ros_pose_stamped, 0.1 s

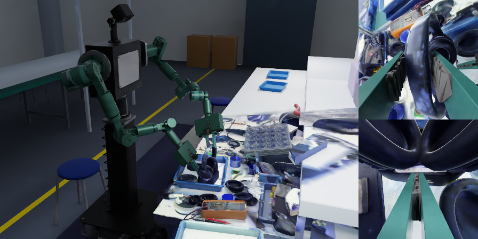R 480 -97 56, 66 -2 -75, -3 -100 0, 0. L 546 -90 207, 31 -62 -72, -90 6 -43, 29. Camera 945 -1676 950, -32 88 -34, 94 34 0
right_pose: {position: {x: 0.4802, y: -0.0966, z: 0.0557}, orientation: {x: 0.935, y: -0.016, z: 0.353, w: 0.005}}
right_gripper: {position: 0.0000}
left_pose: {position: {x: 0.5455, y: -0.0897, z: 0.2066}, orientation: {x: 0.582, y: -0.723, z: 0.363, w: 0.081}}
left_gripper: {position: 0.0287}

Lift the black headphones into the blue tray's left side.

left_pose: {position: {x: 0.5455, y: -0.0896, z: 0.2066}, orientation: {x: 0.582, y: -0.723, z: 0.363, w: 0.081}}
left_gripper: {position: 0.0000}
